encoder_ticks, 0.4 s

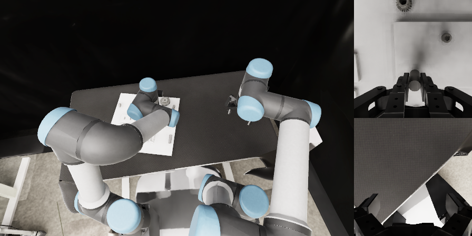R joints -205 -117 116 -89 -91 18, 323 -254 306, -2 0 -100, -68 -73 1, 85. L joints -208 -73 116 -133 -90 -15, 512 127 61, 0 1 -100, -23 -97 -1, 15. Camera -118 43 1085, 51 -3 -86, -10 -99 -2
-281,713,3373,1040,1017,2253,85,-322,1219,3367,536,1025,1874,15

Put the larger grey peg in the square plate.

-281,713,3373,1040,1017,2253,85,-321,1200,3357,564,1025,1876,0
